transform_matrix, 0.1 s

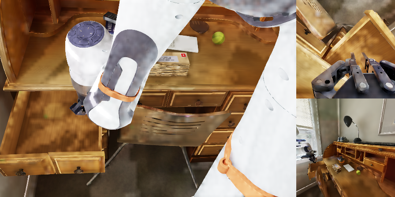R 413 176 84, 23 -2 -97, -50 85 -14, 21. Camera -70 233 713, 58 -29 -76, -32 -94 11
matrix: -0.836 -0.500 0.226 0.413 -0.518 0.855 -0.025 0.176 -0.181 -0.138 -0.974 0.084; gripper: 0.021

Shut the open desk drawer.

matrix: -0.869 -0.428 0.249 0.396 -0.450 0.892 -0.034 0.203 -0.208 -0.142 -0.968 0.083; gripper: 0.000
